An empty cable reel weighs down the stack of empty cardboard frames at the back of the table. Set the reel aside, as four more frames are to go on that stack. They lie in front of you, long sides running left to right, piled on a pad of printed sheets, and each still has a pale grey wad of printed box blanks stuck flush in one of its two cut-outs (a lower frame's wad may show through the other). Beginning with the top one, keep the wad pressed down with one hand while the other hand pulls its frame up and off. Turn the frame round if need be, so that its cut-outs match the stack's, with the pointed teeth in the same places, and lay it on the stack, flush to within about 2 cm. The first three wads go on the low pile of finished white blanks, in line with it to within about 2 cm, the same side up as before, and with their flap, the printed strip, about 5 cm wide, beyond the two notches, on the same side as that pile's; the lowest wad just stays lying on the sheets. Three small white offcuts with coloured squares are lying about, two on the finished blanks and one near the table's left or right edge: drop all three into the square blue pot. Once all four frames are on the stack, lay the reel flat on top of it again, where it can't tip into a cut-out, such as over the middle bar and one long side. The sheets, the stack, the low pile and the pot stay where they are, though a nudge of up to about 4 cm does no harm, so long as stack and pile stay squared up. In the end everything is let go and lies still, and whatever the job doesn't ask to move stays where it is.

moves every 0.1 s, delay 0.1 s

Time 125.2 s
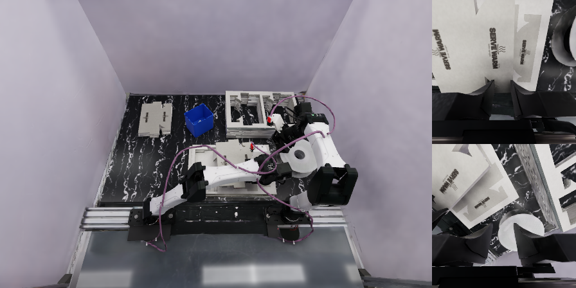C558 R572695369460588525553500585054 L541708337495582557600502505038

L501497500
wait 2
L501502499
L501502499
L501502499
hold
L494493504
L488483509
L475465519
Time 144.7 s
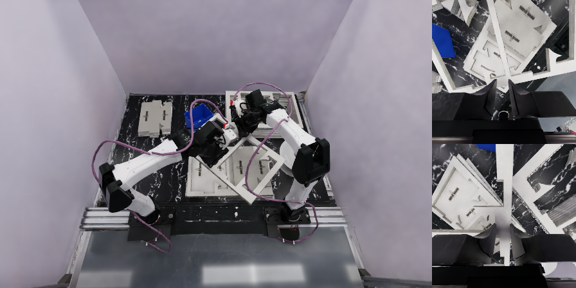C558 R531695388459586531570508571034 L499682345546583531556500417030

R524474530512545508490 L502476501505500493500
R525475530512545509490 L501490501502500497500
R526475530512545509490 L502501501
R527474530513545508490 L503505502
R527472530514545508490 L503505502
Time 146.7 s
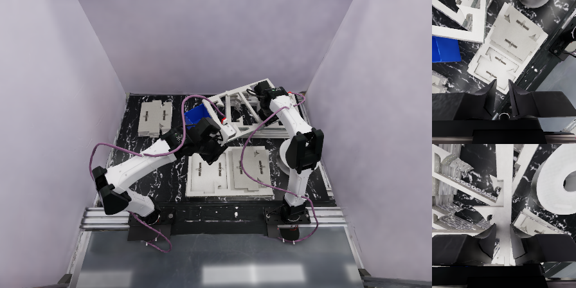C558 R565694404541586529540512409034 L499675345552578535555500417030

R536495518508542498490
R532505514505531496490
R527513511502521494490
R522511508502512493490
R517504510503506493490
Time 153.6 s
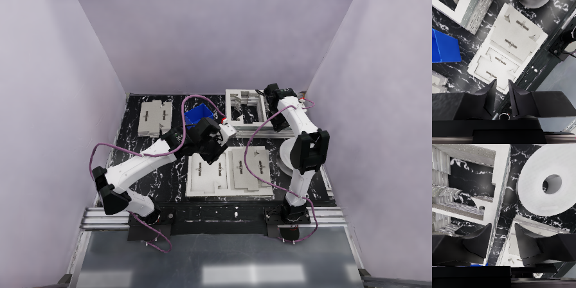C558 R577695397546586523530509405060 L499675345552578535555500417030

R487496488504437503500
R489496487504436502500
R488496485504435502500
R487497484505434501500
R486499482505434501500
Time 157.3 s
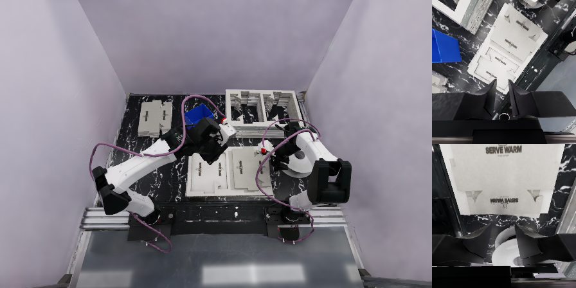C558 R567715354452588497499503600060 L499675345552578535555500417030

R503522508504499499500
R502521509504499499500
R502516511504499499500
R502513510503499499500
R498509509503499499500
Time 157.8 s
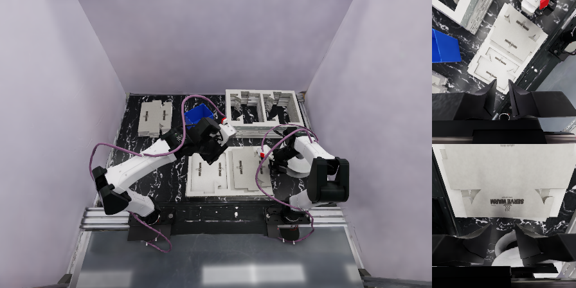C558 R567722353452588497498503600060 L499675345552578535555500417030

R495507508
R486505506
R478504506
R467503504
R462502505
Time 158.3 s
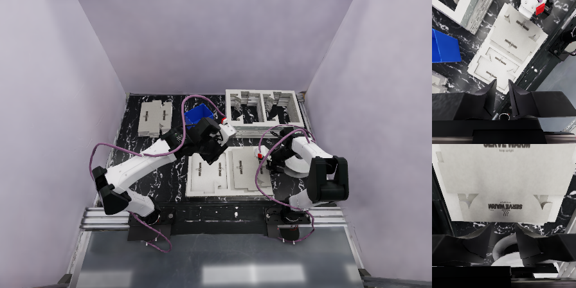C558 R564723354452588497496501600060 L499675345552578535555500417030

R459502504501503499500
R456501504501504500500
R452501503501504502500
R451501504501503504500
R457500504501503505500
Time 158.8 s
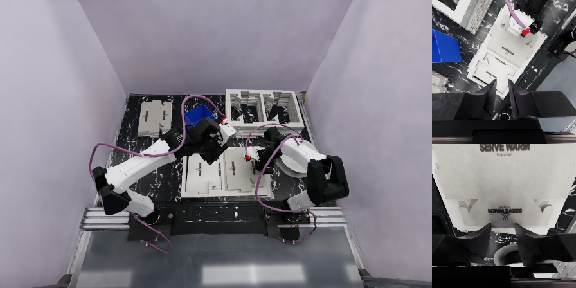C558 R552724354457590497496502600060 L499675345552578535555500417030

R464500505501503505500
R480491507501502505500 L506507499500496500532
R493482508501502505500 L512514499499491501532
R512463514502507505494 L524527497498482502523
R530446521502514504494 L534541496497475504500
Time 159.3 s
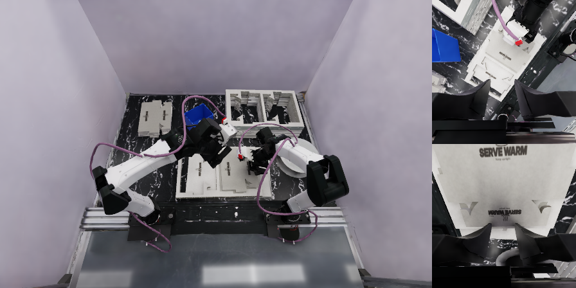C558 R546722353456590497499503600059 L501675345552577537558500419061

R549436531503527502495 L539553497495469506500
R556435535503535501500 L538557499495465506500
R550447528500535500500 L536553501496462505500
R544457523498534500500 L537545502497461502500
R530470516497526500500 L539538502499461500500
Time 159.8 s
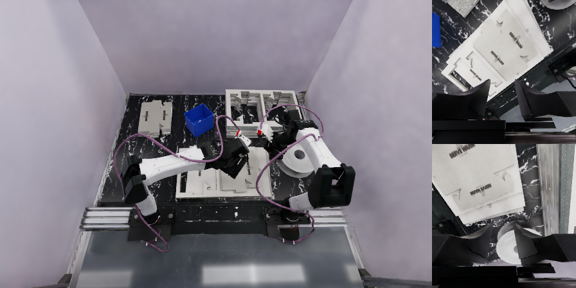C558 R565701366455588518534498594054 L516694341532584544579501439062

R522480512497520499500 L536539500498462501500
R512491508497512498500 L530542498497462503500
R507496507498508498500 L527544496496463504500
R505498507500505497500 L519541496497467505500
R505497509501504497500 L513536495497471505500
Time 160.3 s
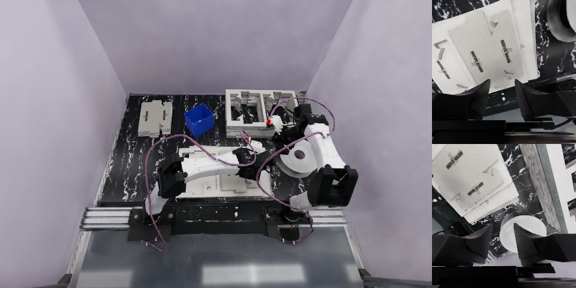C558 R570695367457587522550502587054 L535708340515586548597497475062

R505497509501504497500 L502526496499478506500
R505497509501503497500 L496518497500483506500
R505498509502503497500 L490512498501489507500
R503499507501502498500 L488508500501493507500
R502500504 L487508500501496507500
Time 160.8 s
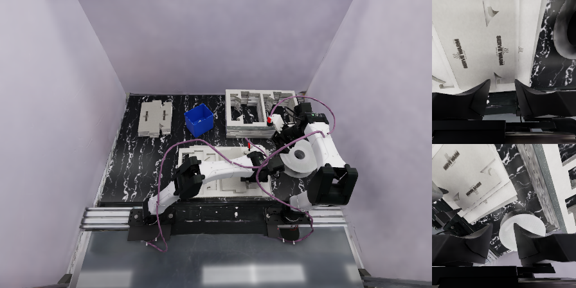C558 R571695368459588523553502585054 L541715338505588547600495497062

R501499504 L487508500502498507500
R500499504 L488509500502498508500
R499499503 L488508500502499508500
R499499503 L489508500501499507500
L492506500501500505500
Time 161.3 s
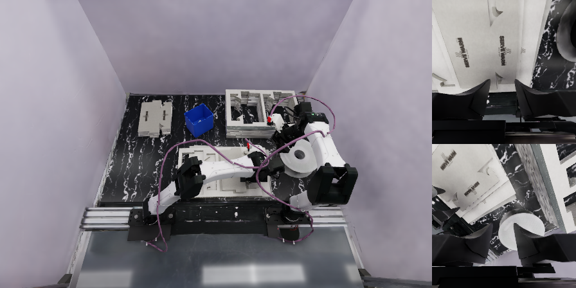C558 R572694369461589524554501584054 L540716338502588548600498500062

L495502500
L498500500
hold
hold
hold
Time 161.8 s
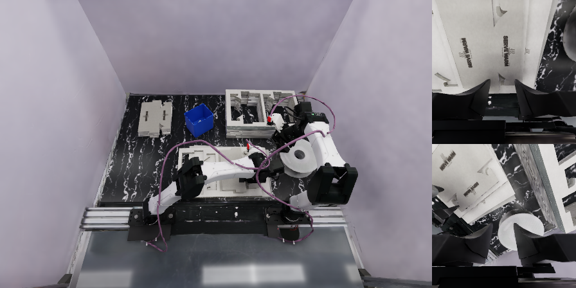C558 R572694369461589524554501584054 L539717339499587549600501500062

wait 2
L508506499500499500500
L516511497
L521518496500498500500
L522522495
L513520497
L507516500
L504509502
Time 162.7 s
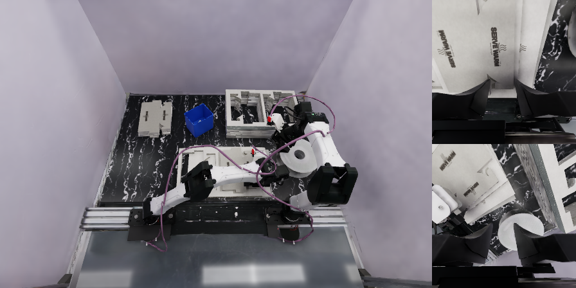C558 R572694369461589524554501584054 L544725337497587548600503501062

L504507503
L502507502
L501506502
L500506502
L501504502
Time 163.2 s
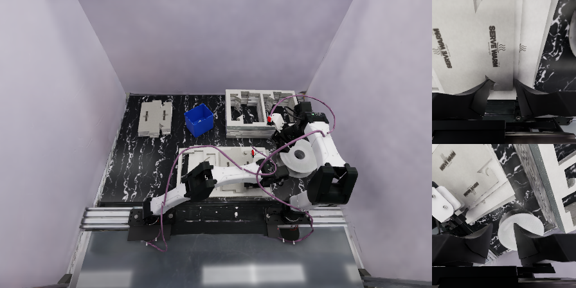C558 R572694369461589524554501584054 L545726337497587549600503501062

L501504502
L501503502
L501503502
L500503502
L500502502
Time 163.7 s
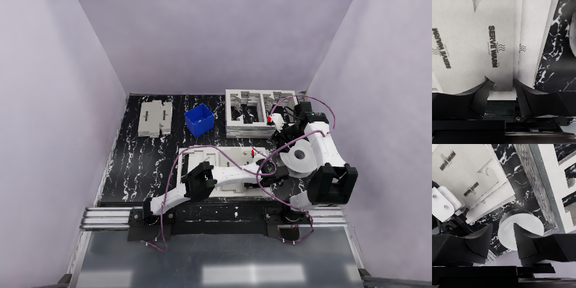C558 R572694369461589524554501584054 L545727337498587549600502501062

L500502501
L500502501500499500460
L500502500500499500460
L498502500499499501460
L497502499499500502463
L496502499499500502463
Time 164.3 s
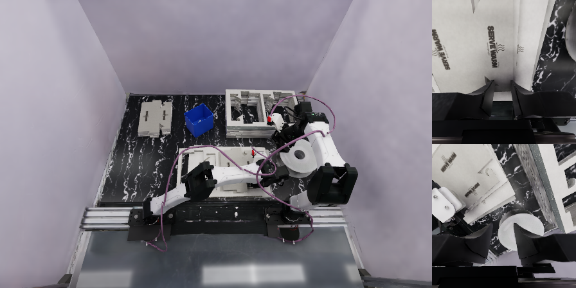C558 R572694369460588524554501584054 L546727337499587550600500502038

L497502498499500501463
L496496498
L495490499501500501490
L492479498503500501490
L489467499505500501490
L485456500506500502490
L483445500508500502490
L482440500508500501490
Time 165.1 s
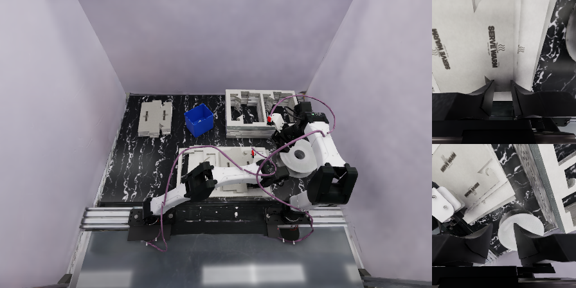C558 R572694369460588524554501584054 L546726337498587550600501503038

L482437503509500501490
L486441506510500499490
L494444509510501495490
L499448509509501493490
L501451508509502493490
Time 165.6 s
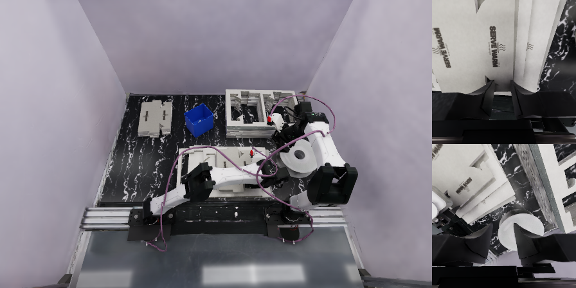C558 R572694369460588524554501584054 L541722335492586551600508504038

L501454507508502493490
L501455507508502494490
L501457507508502494490
L501464506506501495490
L501477505504501496490
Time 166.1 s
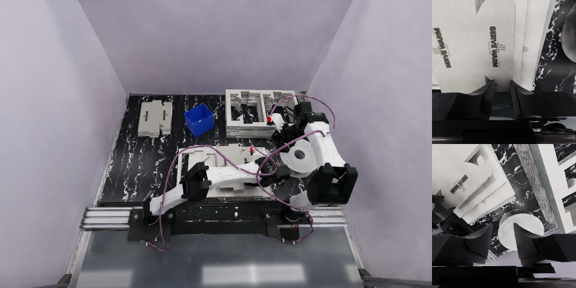C558 R572694369460588524554501584054 L541714336495584555600503504038

L500492503
L500505501
L500510499
L500511499
L501510499
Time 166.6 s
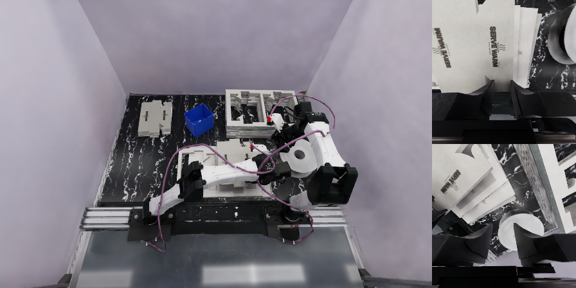C558 R572694369460588524554501584054 L541708337499582558600500503038

L501510499
L500510499
L500510499
L500509499
L501507499
L501506499
L501505499
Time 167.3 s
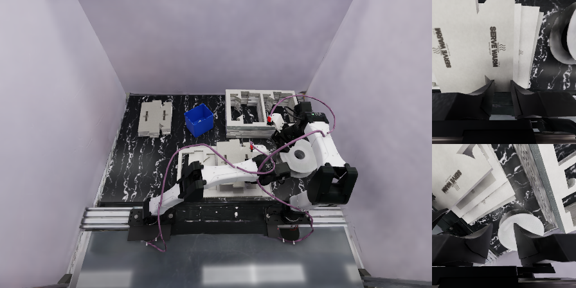C558 R572694369460588524554501584054 L541709337498582558600501503038

L500505499
L500504498
L500503498
hold
hold
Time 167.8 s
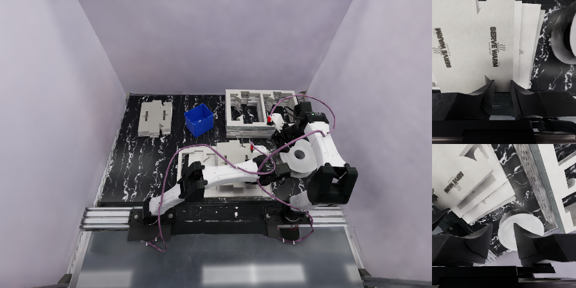C558 R572694369460588524554501584054 L541710337497582557600501503038

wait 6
L494489505
L487479510
L475460519501500500490
L464440528502499499490
L453423537503499497490
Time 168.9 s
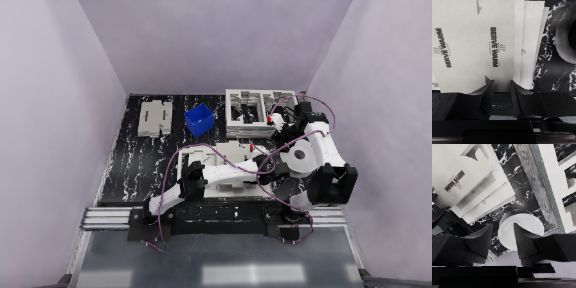C558 R572694369460588524554501584054 L539710338496583556600504502038

L445414540504499497490
L440421542504500497490
L436435541504500499490
L434452543503501501490
L433463545503501501490
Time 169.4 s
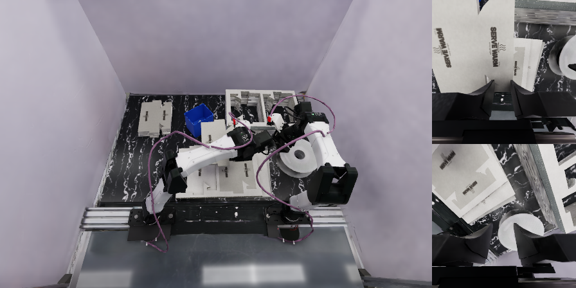C558 R572694369460588524554501584054 L520686355496581558600501506038

L436471547503502499490
L440474549504503496490
L443477550505504494490
L446478552507505493490
L448480554508505493490
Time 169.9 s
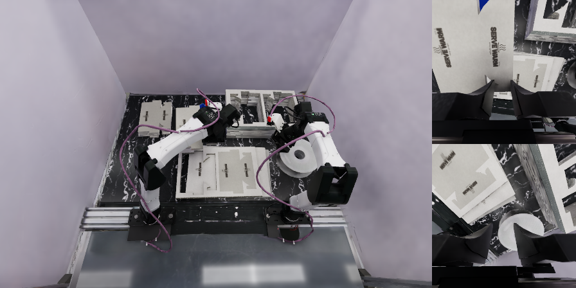C558 R572694369460588524554501584054 L491681372490582556599506509038

L450480555509505493490
L451481557510506493490
L451481558511506493490
L451484559512506493490
L452485560514506493490
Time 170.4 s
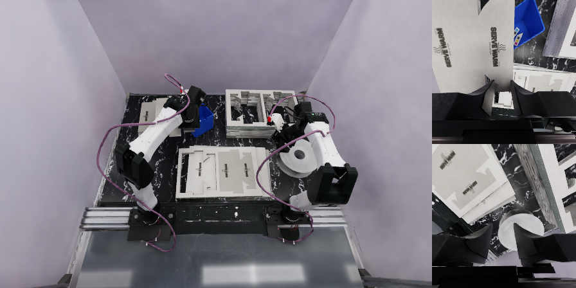C558 R572694369460588524554501584054 L466683390489583554599506511038

L453492560514507493490
L455498561515507494490
L458509562515507495490
L461521564515507496490
L466531563514507496490
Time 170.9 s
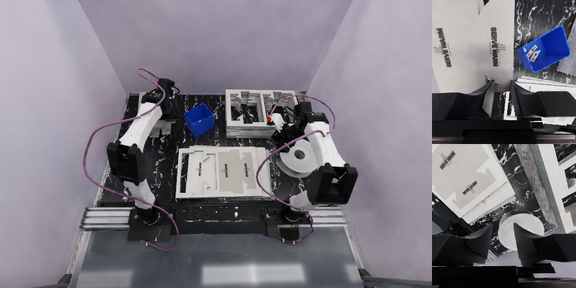C558 R572694369460588524554501584054 L443688405491582557599503511038

L468534562515506496490
L479530555515506496490
L488525548517505496490
L499520540516505496490
L504518535515505496490
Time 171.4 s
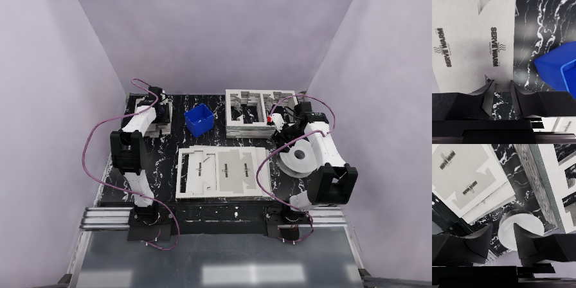C558 R572694369460588524554501584054 L430711414492584554599503510038

L505512532513503497490
L503509529512502497490
L501503527511501498490
L501500525511501498490
L500501520509501498490
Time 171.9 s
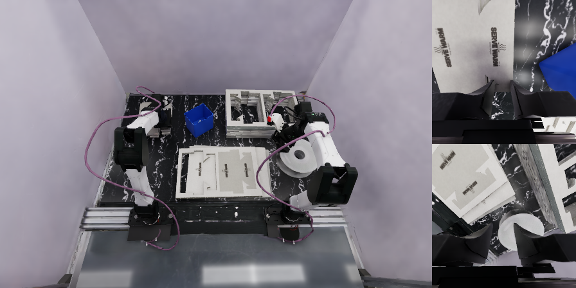C558 R572694369460588524554501584054 L430721416494584554600502508038

L500502517507501498490
L500500515506501498490
L500499515506501498490
L499498515506501498490
L499498515506501498490
L500498515506501498490
L500498515506501498490
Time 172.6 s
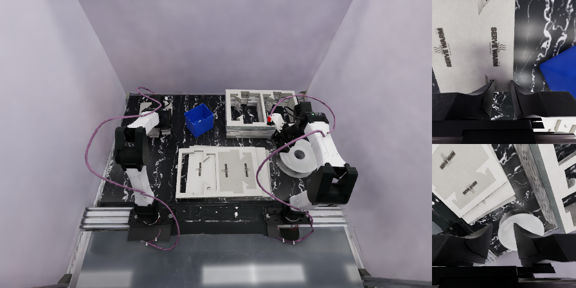C558 R572694369460588524554501584054 L430722417494583555600502508038

L500497513506501498490
L501497511505501498490
L501496508504500499490
L501496507503500499490
L502496506
